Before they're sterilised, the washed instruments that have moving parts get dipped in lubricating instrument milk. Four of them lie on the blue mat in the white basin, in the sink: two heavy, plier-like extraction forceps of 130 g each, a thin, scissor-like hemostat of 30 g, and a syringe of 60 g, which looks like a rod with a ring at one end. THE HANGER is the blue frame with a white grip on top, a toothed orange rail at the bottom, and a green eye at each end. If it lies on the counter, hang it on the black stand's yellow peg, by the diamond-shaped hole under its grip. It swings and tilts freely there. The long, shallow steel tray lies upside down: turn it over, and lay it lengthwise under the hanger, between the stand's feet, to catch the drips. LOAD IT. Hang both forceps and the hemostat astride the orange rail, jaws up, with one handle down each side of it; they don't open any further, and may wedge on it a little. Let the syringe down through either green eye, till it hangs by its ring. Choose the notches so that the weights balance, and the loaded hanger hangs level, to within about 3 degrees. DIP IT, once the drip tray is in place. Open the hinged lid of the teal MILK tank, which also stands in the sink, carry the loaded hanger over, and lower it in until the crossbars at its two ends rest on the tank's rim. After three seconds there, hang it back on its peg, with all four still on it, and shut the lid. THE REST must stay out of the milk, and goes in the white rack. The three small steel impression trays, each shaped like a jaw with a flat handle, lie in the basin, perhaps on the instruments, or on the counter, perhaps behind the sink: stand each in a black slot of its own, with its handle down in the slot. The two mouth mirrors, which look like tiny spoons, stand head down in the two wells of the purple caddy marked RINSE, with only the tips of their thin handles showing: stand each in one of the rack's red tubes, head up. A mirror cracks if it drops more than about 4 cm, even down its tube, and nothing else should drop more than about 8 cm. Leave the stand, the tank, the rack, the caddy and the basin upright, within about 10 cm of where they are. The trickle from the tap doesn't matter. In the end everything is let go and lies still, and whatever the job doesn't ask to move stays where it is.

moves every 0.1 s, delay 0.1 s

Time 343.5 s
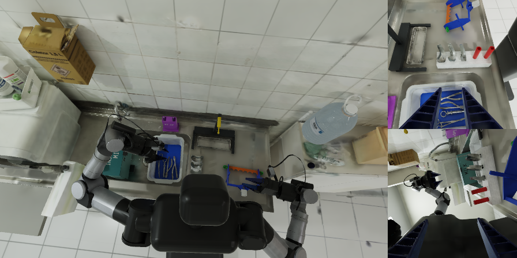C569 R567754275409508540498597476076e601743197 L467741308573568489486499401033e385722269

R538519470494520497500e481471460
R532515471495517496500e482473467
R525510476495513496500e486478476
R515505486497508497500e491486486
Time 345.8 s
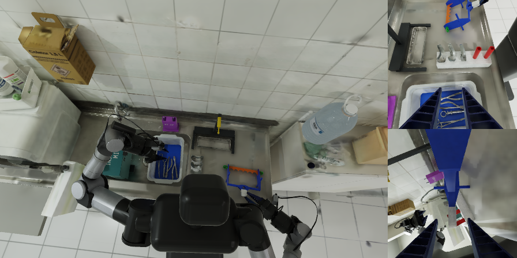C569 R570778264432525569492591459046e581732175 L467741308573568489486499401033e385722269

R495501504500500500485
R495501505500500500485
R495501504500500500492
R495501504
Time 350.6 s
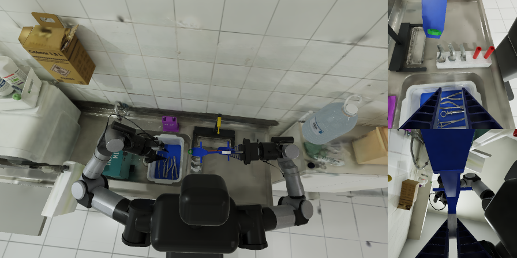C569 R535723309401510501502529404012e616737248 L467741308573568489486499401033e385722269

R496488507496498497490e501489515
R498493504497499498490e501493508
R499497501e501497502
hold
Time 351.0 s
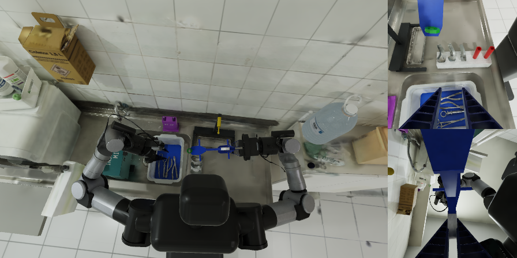C569 R534720311401514499505525403012e616733253 L467741308573568489486499401033e385722269

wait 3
R497501502499500499490e500498503
R490505507495500493490e501489512
R484510514491501485490e501478522
R483513520489503479490e501468528
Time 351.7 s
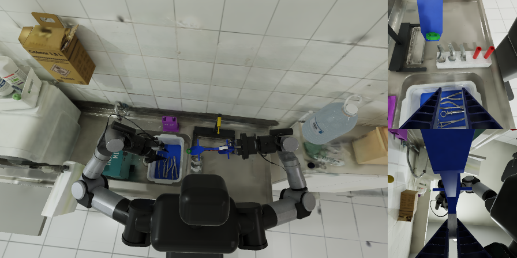C569 R531722313402521498506518402012e617730256 L467741308573568489486499401033e385722269

R486514525490506477490e500461527
R493512529492510477490e499458522
R501508530494513480490e498462516
R505503526496512485490e498469509
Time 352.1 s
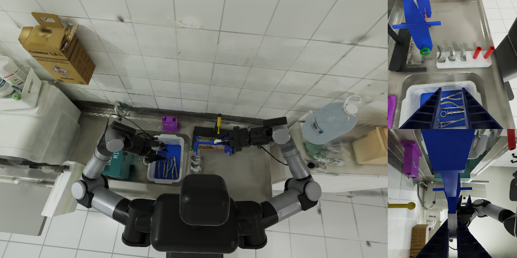C569 R527728325416554505495502400012e616715266 L467741308573568489486499401033e385722269

R505500517498508491490e499480505
R503499507500503496490e499492502
R501500502
hold
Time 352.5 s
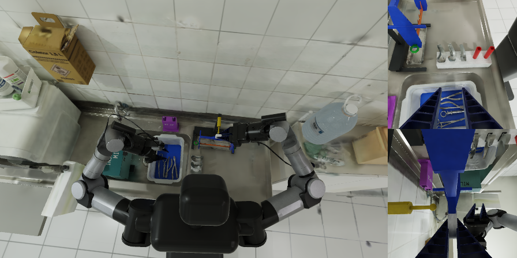C569 R529728329421561510488501401012e616708268 L467741308573568489486499401033e385722269

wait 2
R500499503
R501498504
R501497505
R500498504
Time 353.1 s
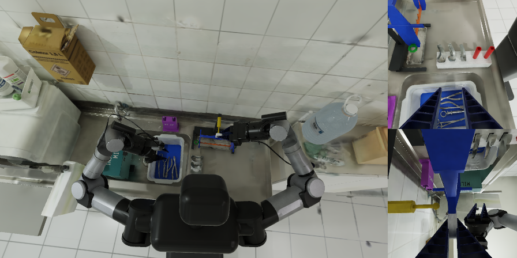C569 R529727330421561510488501401012e615708269 L467741308573568489486499401033e385722269

R500499504
R501499505
R501498506
R500499504
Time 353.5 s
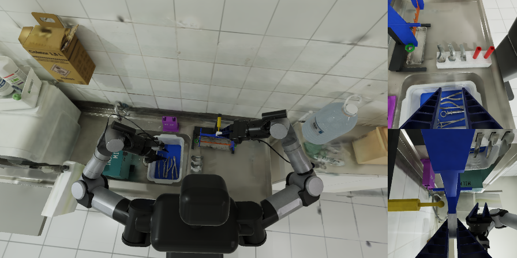C569 R529727332421561510488501401012e614708270 L467741308573568489486499401033e385722269

R500500504
R500500505
R501500506
R501500504
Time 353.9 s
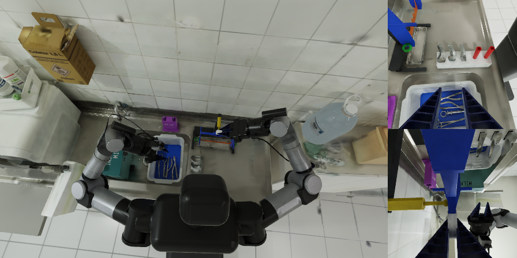C569 R529726334421561510488501401012e613709272 L467741308573568489486499401033e385722269

R500500504
R500500505
R500501506
R501501504
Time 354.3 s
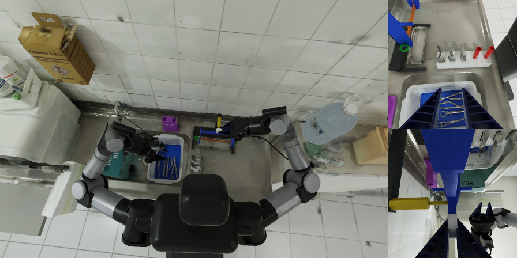C569 R530727336421561510488501401012e612709273 L467741308573568489486499401033e385722269

R501500504
R500500505
R500500506
R500500504
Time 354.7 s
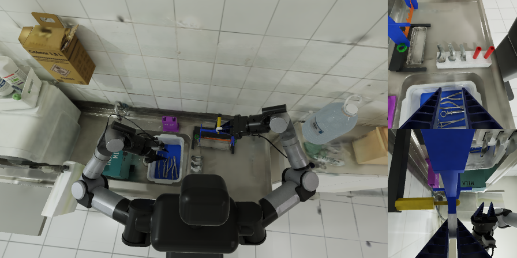C569 R530727338421561510488501401012e611709275 L467741308573568489486499401033e385722269

R500502503
R500505502
R500506502
R501504501
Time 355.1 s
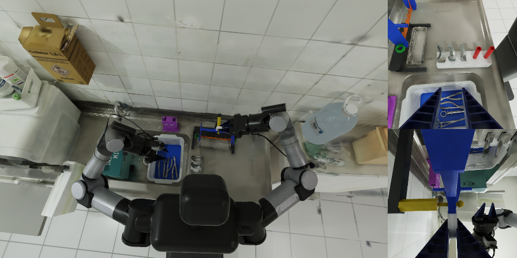C569 R530728339421561510488501401012e611709276 L467741308573568489486499401033e385722269

R501503501
R500502500
hold
R500501500499500500515
R500501500499500500515
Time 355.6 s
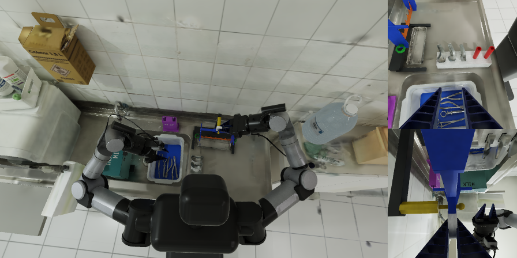C569 R530728339421561510488501401014e611710276 L467741308573568489486499401033e385722269

R500501500500500500512
hold
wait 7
R512492499e501494499
R534477497e505484494
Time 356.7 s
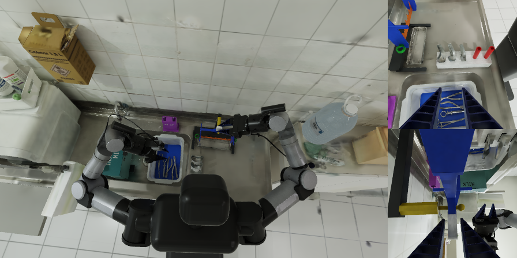C569 R531728339421561509489500401025e611709275 L467741308573568489486499401033e385722269

R539471497e505481492
R521482500e502489497
R504495500
hold
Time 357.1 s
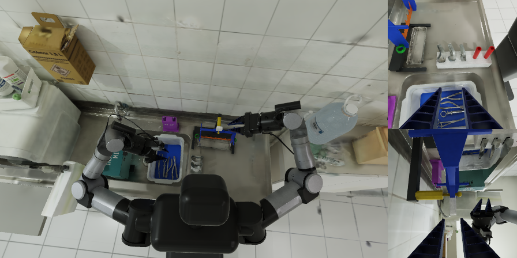C569 R541721338421561510488501401025e613705273 L467741308573568489486499401033e385722269

hold
hold
L500500500500500500490
L500500500500500500490
L500500500500500500493
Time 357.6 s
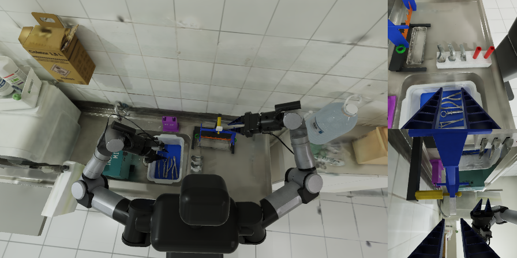C569 R541720338421561510488501401025e613705273 L467741308573568489486499401025e385722269

hold
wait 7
L500501501e500501500
L500505501498498501500e501501501
L500511502496496503500e501501501
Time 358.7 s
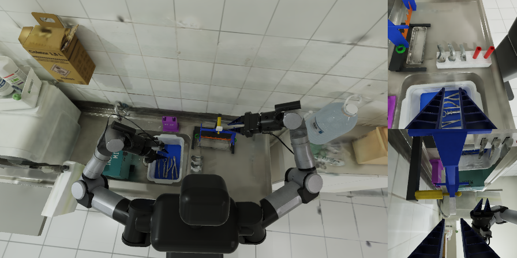C569 R541720338421561510488501401025e613705273 L467742308573568489487498401024e385722269

L500517503494494505500e502502502
L500523503493492507500e502502503
L501527503492490509500e503503504
L500531502490488510500e503503504
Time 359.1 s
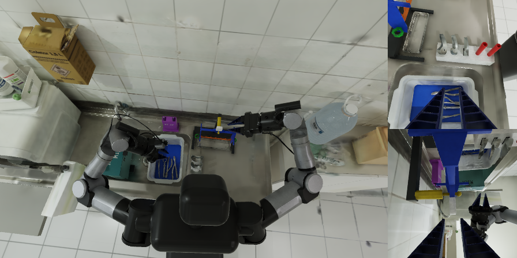C569 R541720338421561510488501401025e613705273 L467751310567574491501487401024e386723270

L500533502490487510500e503503504
L498537501490486512500e503503504
L497539500490485513500e504504505
L497540499491484513500e504505505
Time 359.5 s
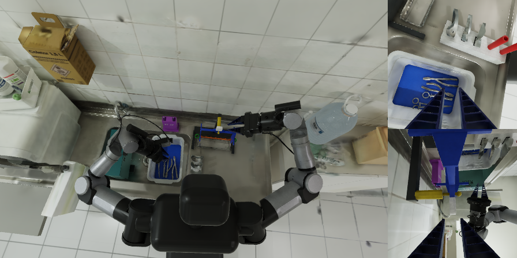C569 R541720338421561510488501401025e613705273 L465766311555583492526474407024e387724272

L496540498492483513500e504505504
L495540496493483513500e504504504
L495540495494483513500e504504505
L494539494495483513500e505504505
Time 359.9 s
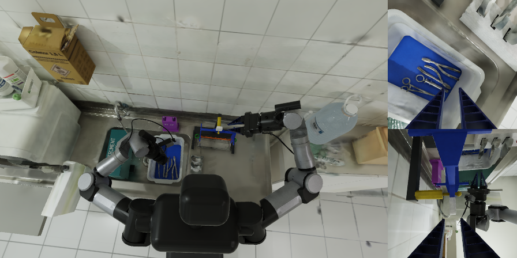C569 R541720338421561510488501401025e613705273 L462783310539592496555473421024e389726273

L494538494496483512500e505505505
L494536493497483511500e505505504
L494534492498484510500e504504504
L494531492500485509500e504503504
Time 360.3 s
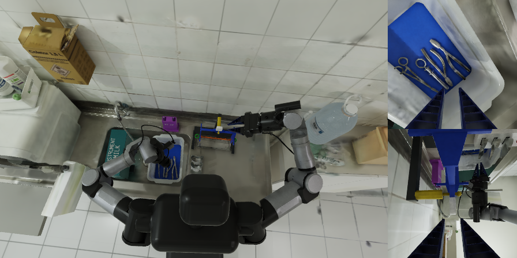C569 R541720338421561510488501401025e613705273 L459798308524597500578481440024e390728275

L494528492501485509500e504504504
L495526491501486508500e505504504
L497524491502487506500e504503504
L497521491503488505500e503503503
